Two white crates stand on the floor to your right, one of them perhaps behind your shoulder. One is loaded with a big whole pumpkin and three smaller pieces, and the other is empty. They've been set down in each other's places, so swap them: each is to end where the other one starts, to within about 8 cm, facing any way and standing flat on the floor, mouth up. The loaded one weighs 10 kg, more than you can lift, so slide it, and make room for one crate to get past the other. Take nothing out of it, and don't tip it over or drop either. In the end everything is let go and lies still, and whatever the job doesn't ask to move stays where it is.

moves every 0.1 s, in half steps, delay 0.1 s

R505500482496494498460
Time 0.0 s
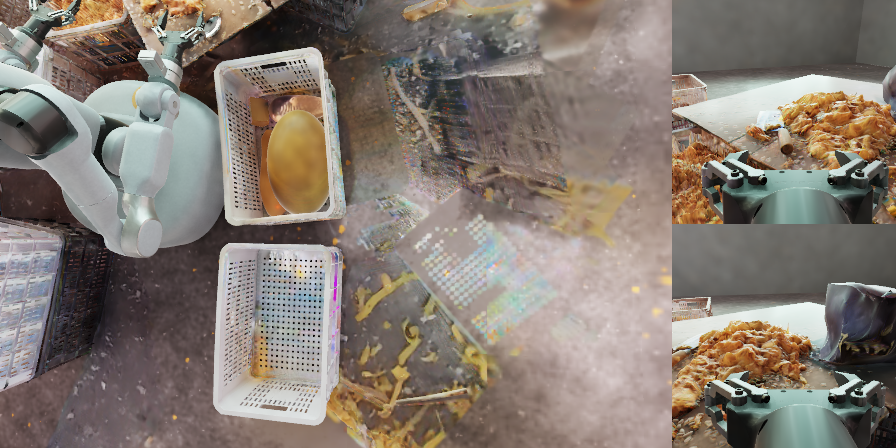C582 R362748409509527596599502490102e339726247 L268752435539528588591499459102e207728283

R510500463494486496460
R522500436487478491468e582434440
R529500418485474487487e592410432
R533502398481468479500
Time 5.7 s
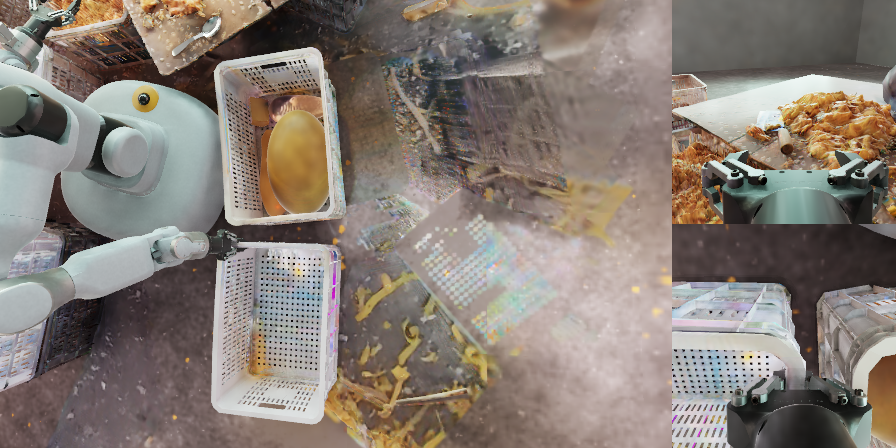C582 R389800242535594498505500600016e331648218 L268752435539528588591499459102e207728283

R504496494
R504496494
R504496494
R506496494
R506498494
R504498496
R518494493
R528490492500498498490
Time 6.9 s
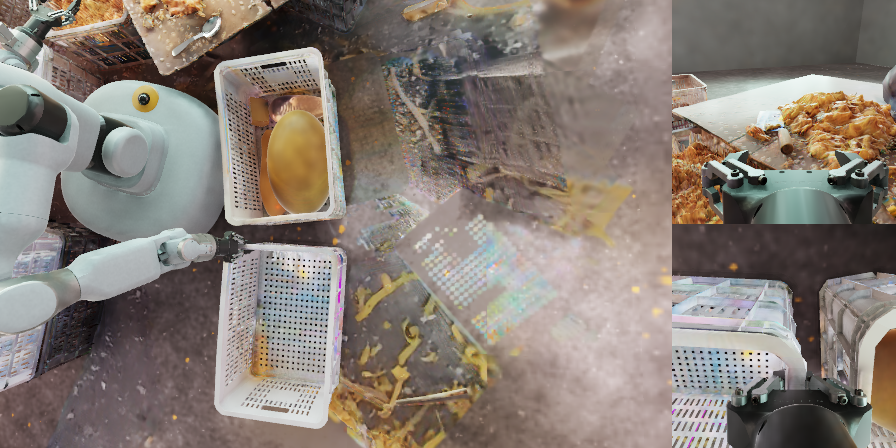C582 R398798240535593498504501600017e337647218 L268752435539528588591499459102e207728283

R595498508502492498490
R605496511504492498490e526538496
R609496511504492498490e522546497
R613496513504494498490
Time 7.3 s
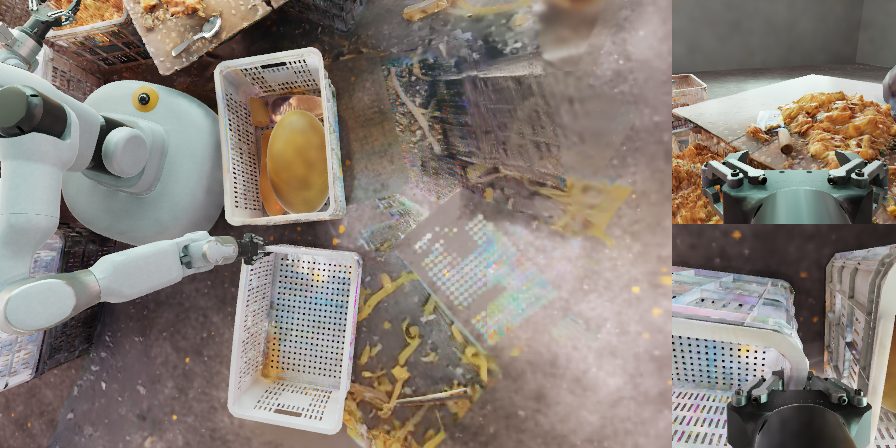C582 R415798239535594499500502600020e344652218 L268752435539528588591499459102e207728283

R613496515504494498490
R611496517504492498490e544544503
R609496515504492498490e540548505
R611496515504494496490
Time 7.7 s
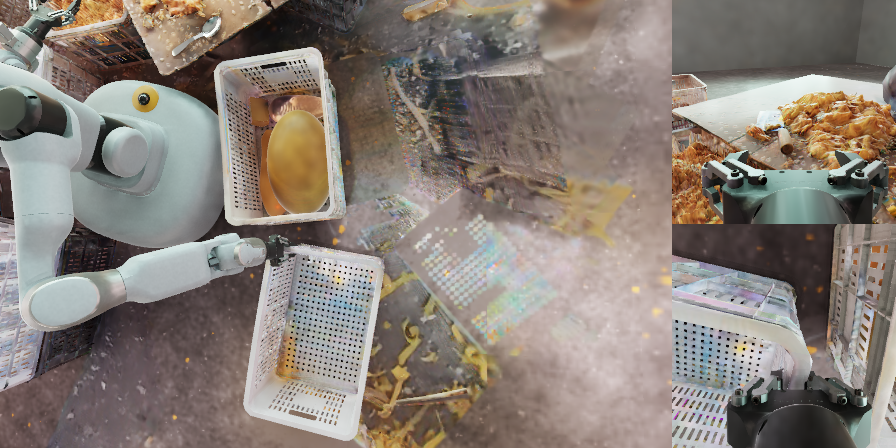C582 R435798238534594500496502600022e353658219 L268752435539528588591499459102e207728283

R613494519504492496490
R614494523504492498490
R614494527506492498490
R612494531506490498490
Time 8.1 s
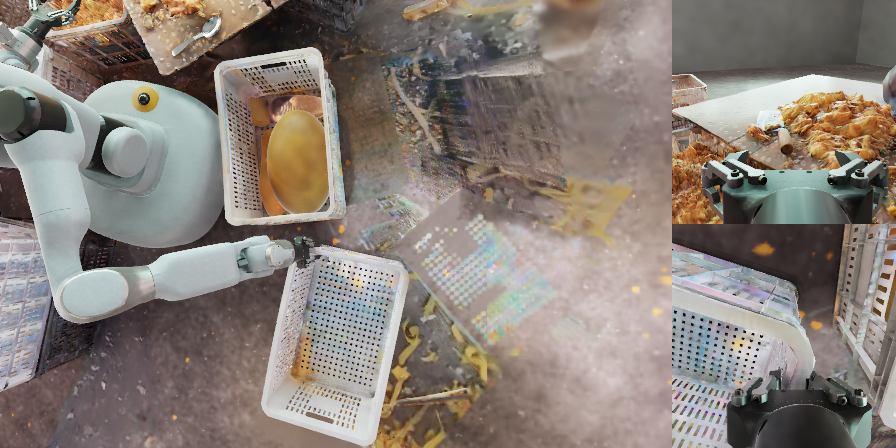C582 R454797238534594501492502600025e365663222 L268752435539528588591499459102e207728283

R611494539506490496490
R611494545504490496490
R608494557506488498490
R603494565506486498490e588508554
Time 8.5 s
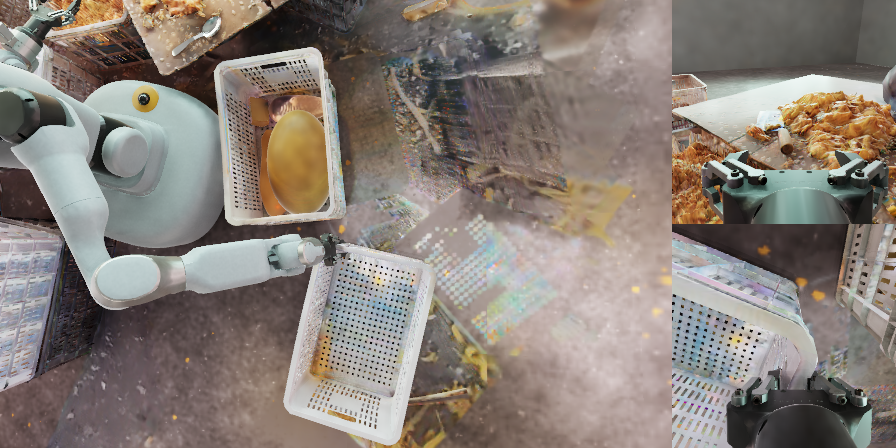C582 R474797241535594503485503599028e380667229 L268752435539528588591499459102e207728283

R595496574506486498490e586502558
R590496580504486498490
R580496589504486500490
R573496597506486500490
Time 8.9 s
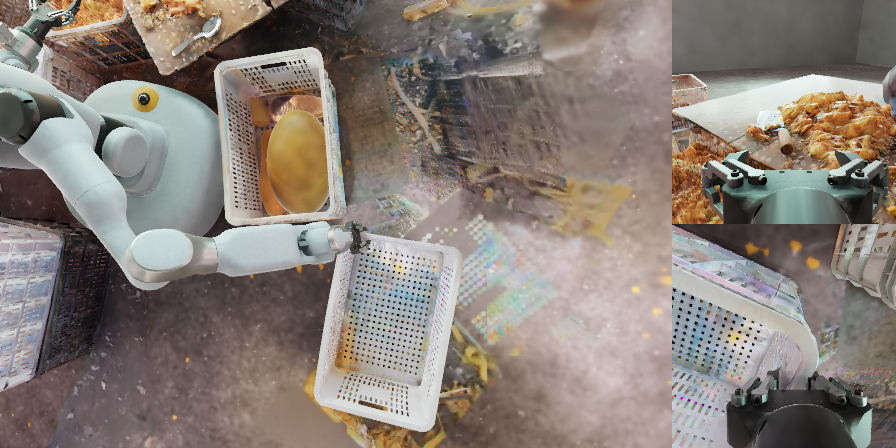C582 R490796252535594505477503597029e395668240 L268752435539528588591499459102e207728283

R563496608506486500490
R558496612506484500490e563498568
R546496621506484500490e559490570
R540494622506482498490
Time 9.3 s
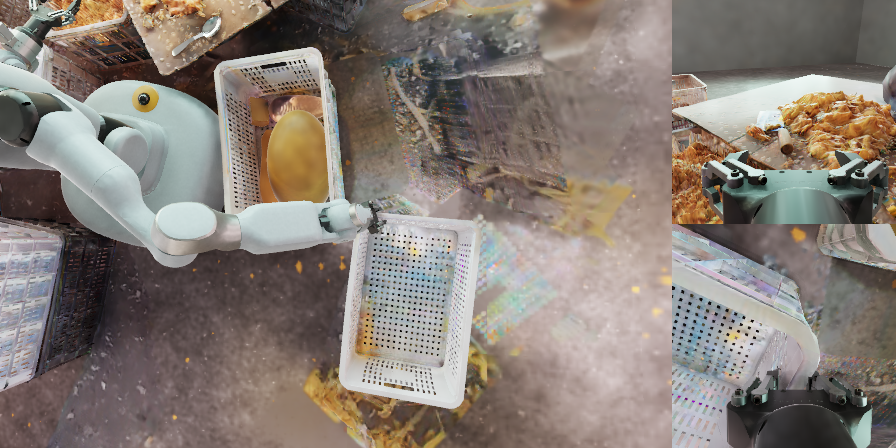C582 R501796269534594509468503595030e405669251 L268752435539528588591499459102e207728283

R526496621506482500490
R520496623506484500490
R512494627506486500490
R509492632506486500490e534484560
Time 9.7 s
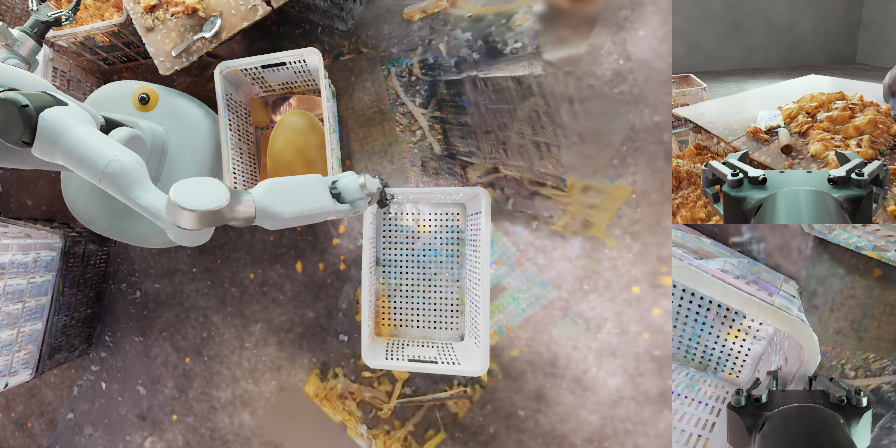C582 R505796287533594511459503591030e412668261 L268752435539528588591499459102e207728283

R501494632506486502490e536478564
R495494629504484502490
R494494625506486502490
R492494625506486502490
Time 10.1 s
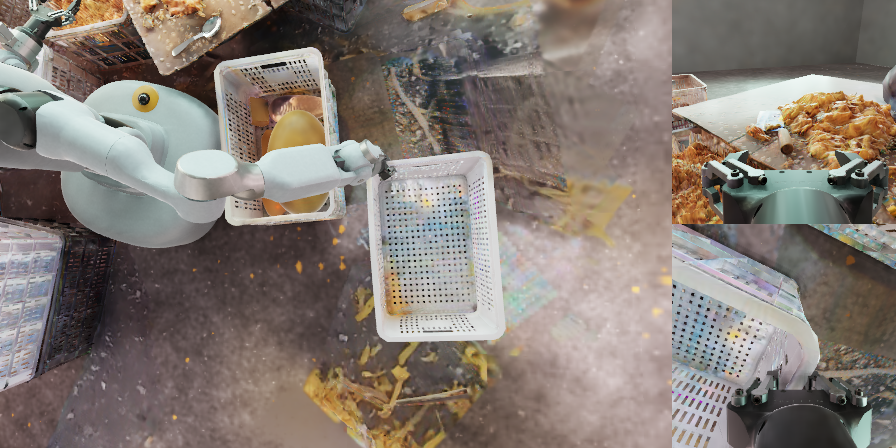C582 R504796307532594515453502588030e417667271 L268752435539528588591499459102e207728283

R492490627504486500490
R493488637508488499490
R492486653512490501490
R492482657514490501490
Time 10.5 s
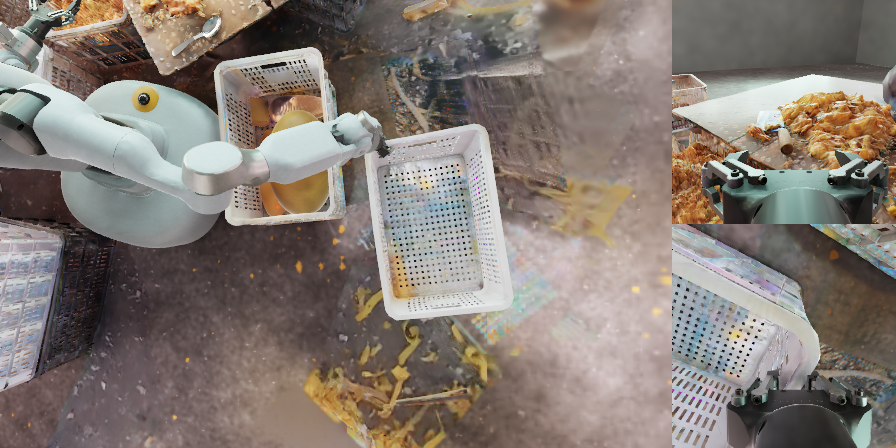C582 R503797324530594514445506583030e418674275 L268752435539528588591499459102e207728283

R494482649514490501490e500552536
R493484639512490501490e503544546
R492484623510492501490
R491484613510494501490
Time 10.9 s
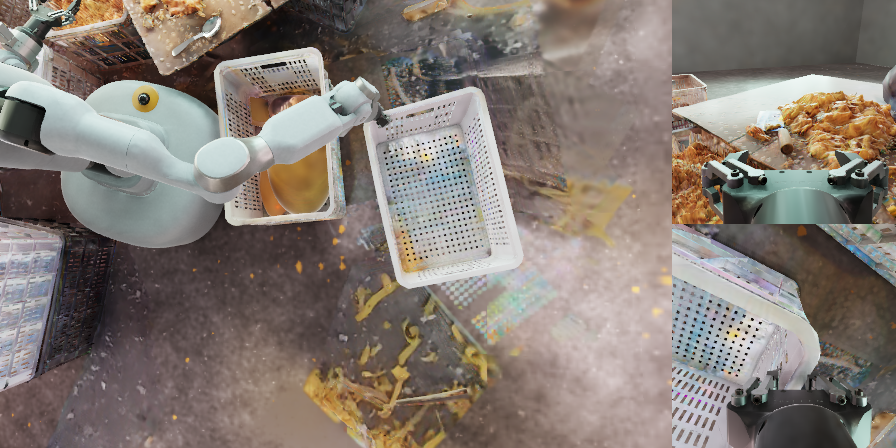C582 R501797345529594518440504580030e417684281 L268752435539528588591499459102e207728283

R490488597508494501490
R492490585508494501490e507512540
R493494569508496501490e508500536
R496496556506496502490
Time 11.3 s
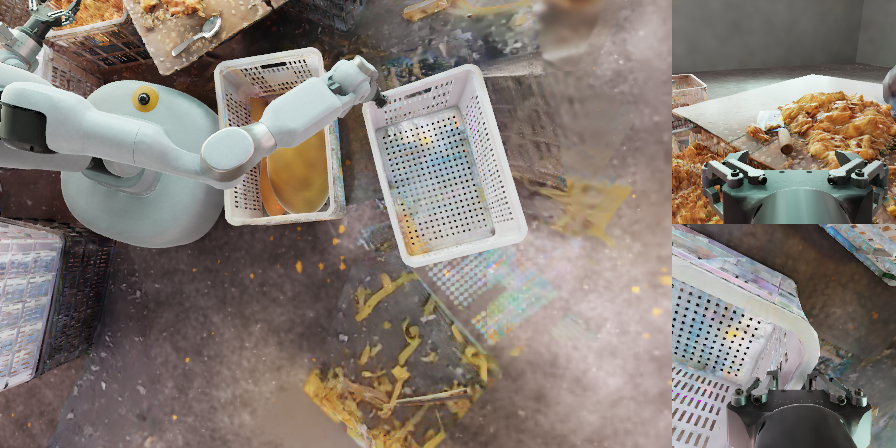C582 R500797357529594520437503578030e417689287 L268752435539528588591499459102e207728283

R495500542506498502490
R490504535506498502490
R488504527506498502490
R488504525504498504490e505494510
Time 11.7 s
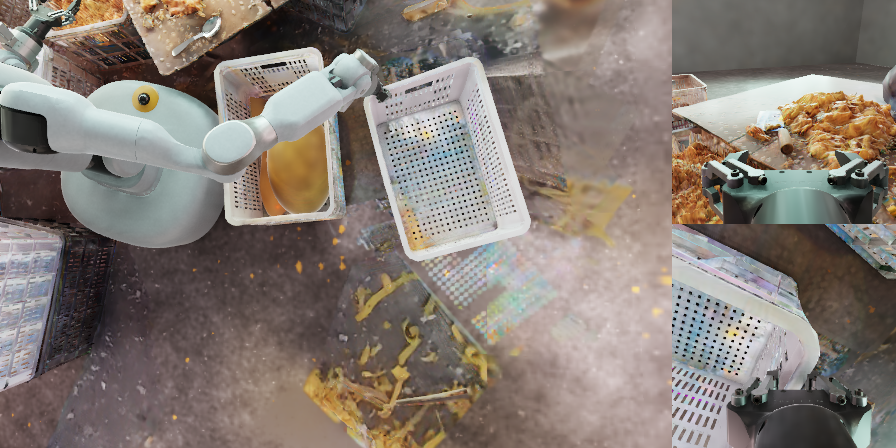C582 R502797359530593520437503578030e418690290 L268752435539528588591499459102e207728283

R485504523504498504490e505494510
R485504521504498504490
R483504521504498504490
R483504521504498504490
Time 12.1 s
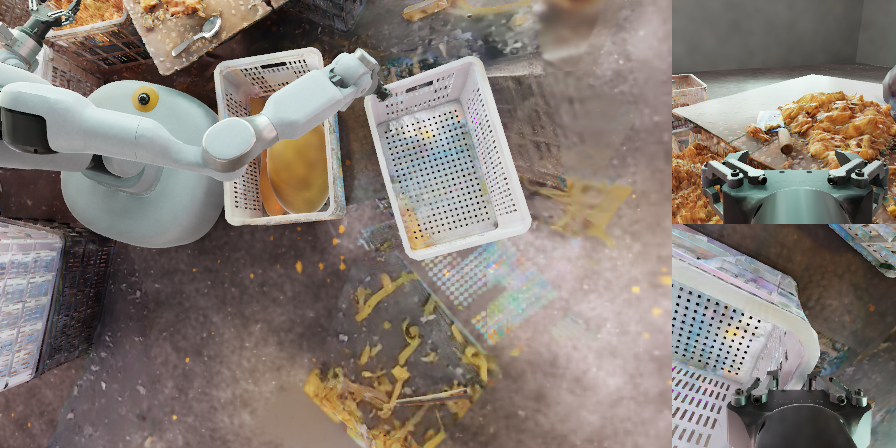C582 R502797360530593520437503578030e418690291 L268752435539528588591499459102e207728283

R483504521504498504490
R483504521504496504490
R483508519504512506514
R483510517506530506507
R481514517505536508507
R487510511504536506500
R487508513504536506500e499506516
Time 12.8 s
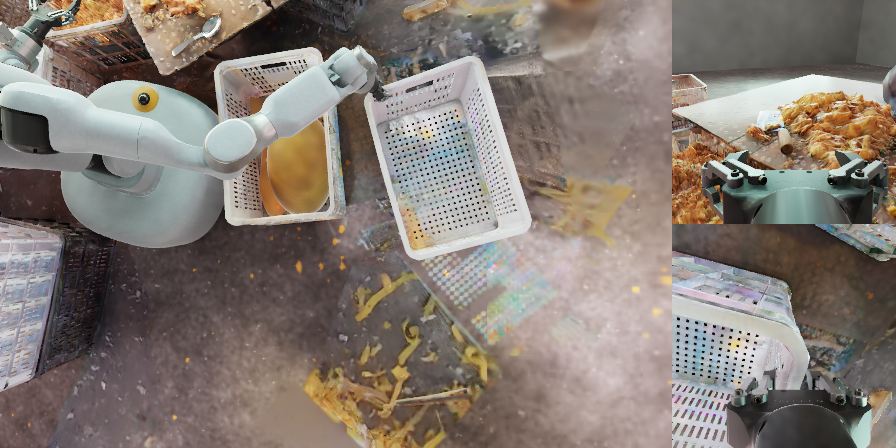C582 R501800360532594514459500591037e417693293 L268752435539528588591499459102e207728283

R489508511504536506500e501502520
R495514508502518504500
R495520512
R493516509500498502463
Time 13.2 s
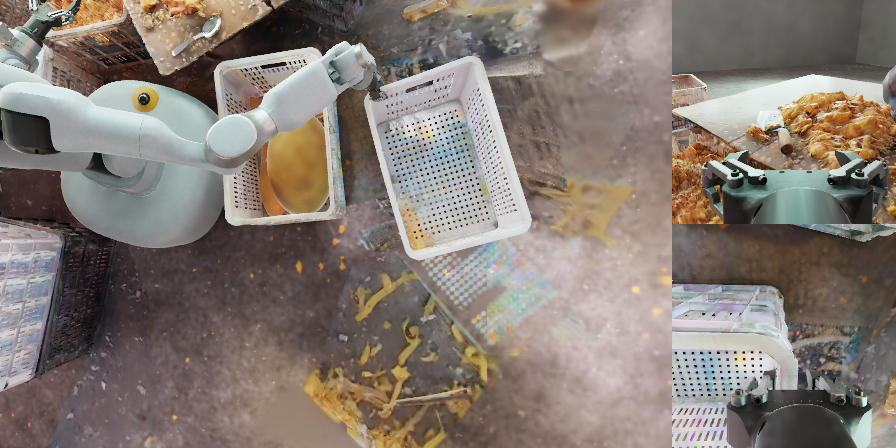C582 R500802360532594510474498596037e416695295 L268752435539528588591499459102e207728283

R493506511500498502463
R493500514504498502474
R489500523506498504484
R489500523506498504483
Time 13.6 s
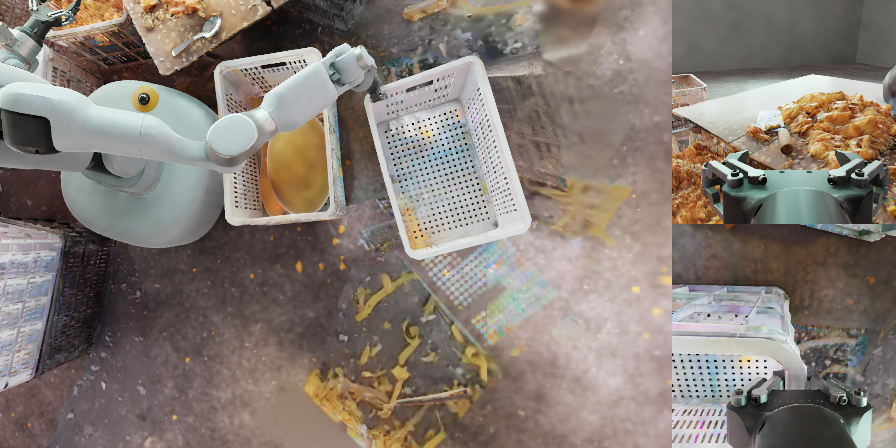C582 R501803359533594509474500597017e416696296 L268752435539528588591499459102e207728283

R489500521504498504483
R489496521
R489494521
R489488519e508480497
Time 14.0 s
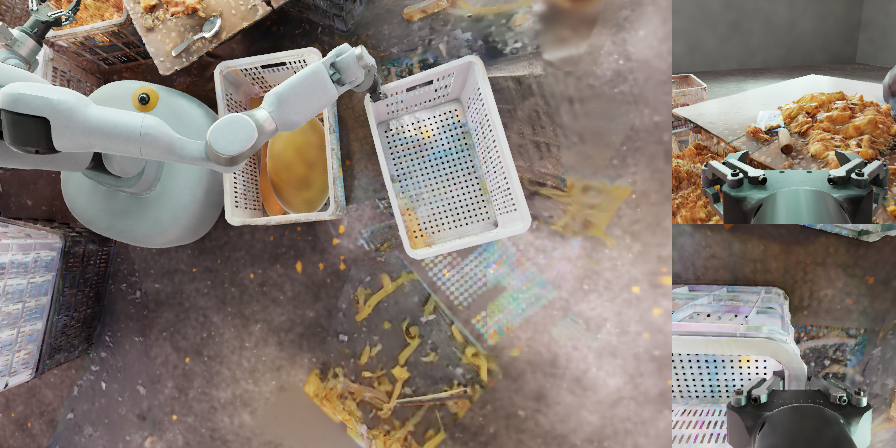C582 R501803359532594509474500596017e416695296 L268752435539528588591499459102e207728283

R491480517e512472495
R497474514498490498490
R501472510490484497490
R503472512488478495490
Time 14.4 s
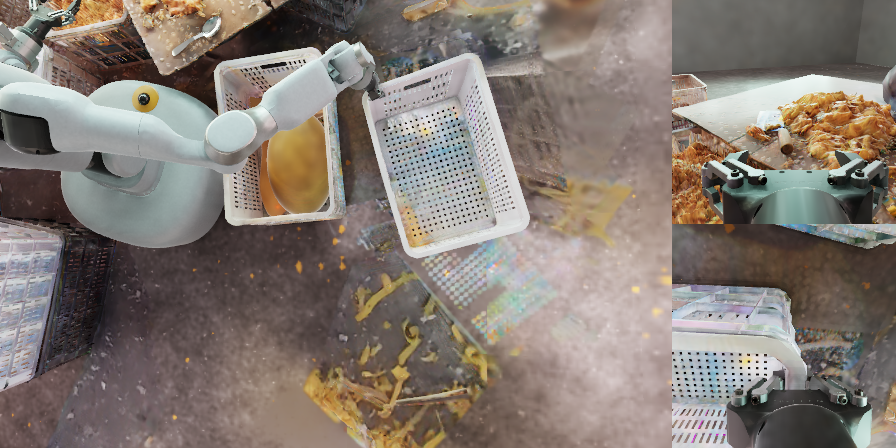C582 R498801360531595508468502595017e418692296 L268752435539528588591499459102e207728283

R509470507486476493490
R514474499487476493490
R516478497490476495481e512468505
R514484495494478496480e512466501
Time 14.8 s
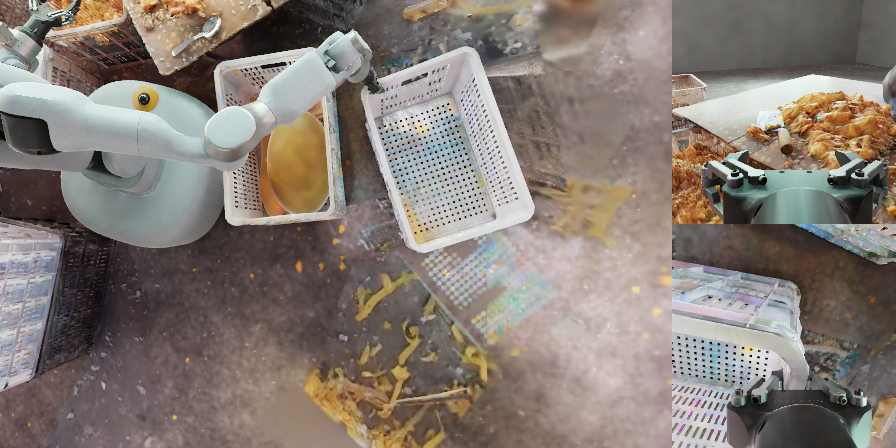C582 R498798363532594507453509588021e419689296 L268752435539528588591499459102e207728283

R512486493496480496479
R511490491496480496479
R512490495498480496490
R512490499500482496490
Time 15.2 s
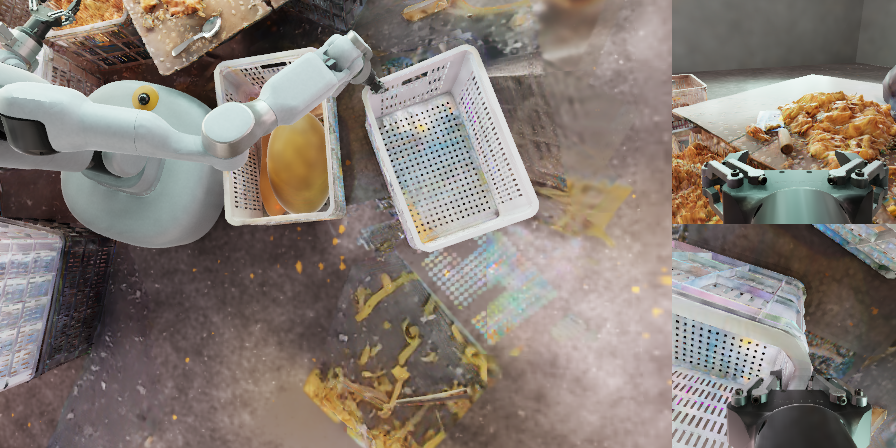C582 R498798362531594510440511579024e420685296 L268752435539528588591499459102e207728283

R512490499500484496490
R512492501502486498490e506478502
R512492503506490500490e506478504
R514494501506496502490
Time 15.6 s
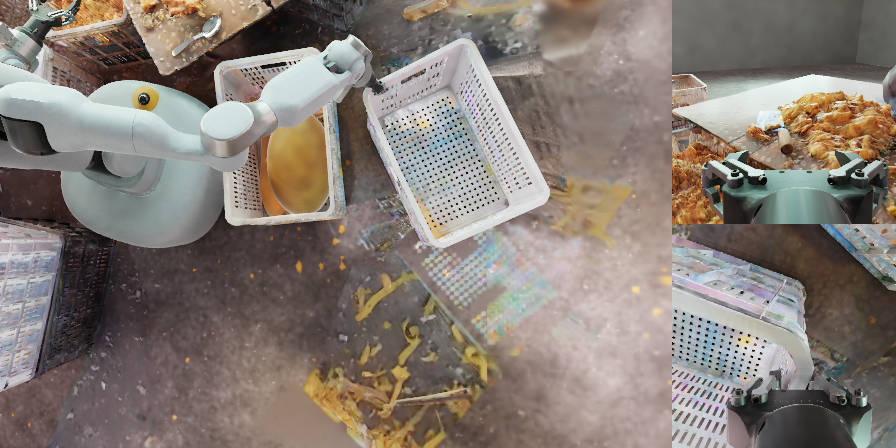C582 R498798363529594515433509573025e421683296 L268752435539528588591499459102e207728283

R512498501506500502490
R510504499508506503490
R508510497510508505490
R506508496506506504490
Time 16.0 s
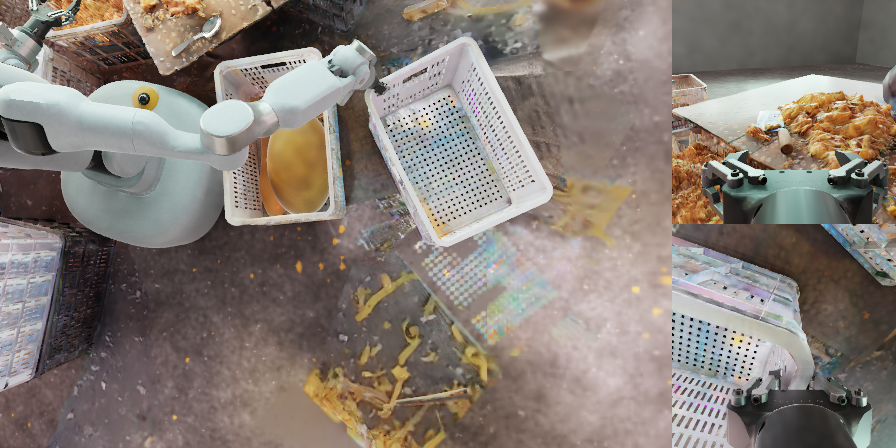C582 R499799364527594520434503575027e421683296 L268752435539528588591499459102e207728283

R506504494
R504500496
R504498496
R506498496
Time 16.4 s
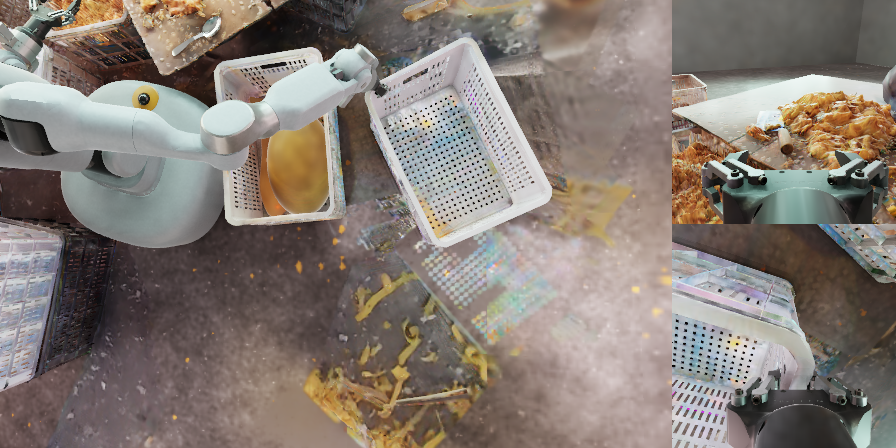C582 R499799364527594521434502576027e421684297 L268752435539528588591499459102e207728283

R506498496
R504498496
R504498498
R504498498
R504498498
R502498498
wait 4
R504492498489496493490
R504486496479494487490
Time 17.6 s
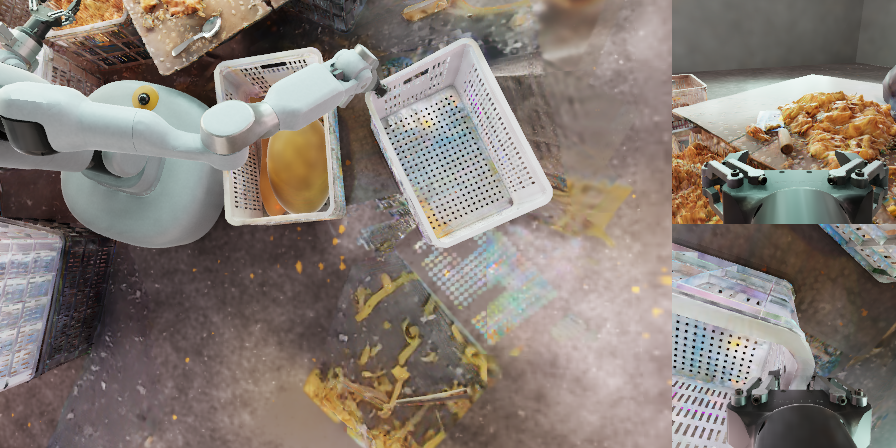C582 R500799362528594518434506575025e421683297 L268752435539528588591499459102e207728283

R506482500477492487476
R506482506479490489476
R516484499487488493476
R520488495496488496490e505482508
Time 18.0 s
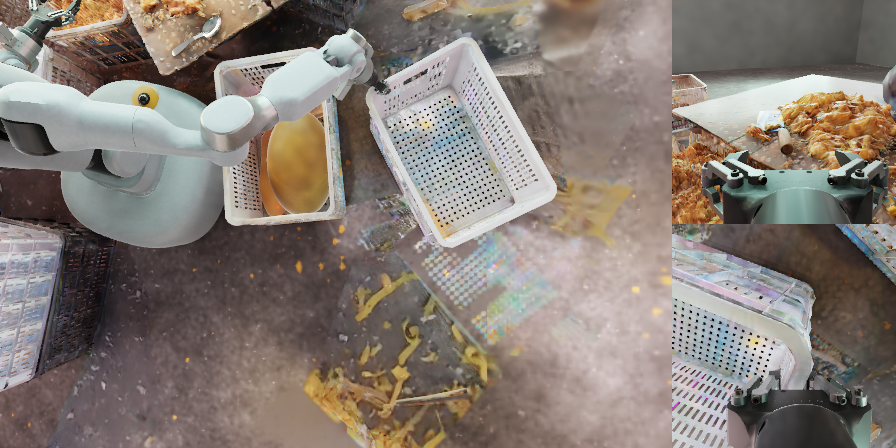C582 R501796361533594507431519569026e421683299 L268752435539528588591499459102e207728283

R525494484498490498490e504480506
R529496478496490496490
R528498476496490494490
R527500480496490496490
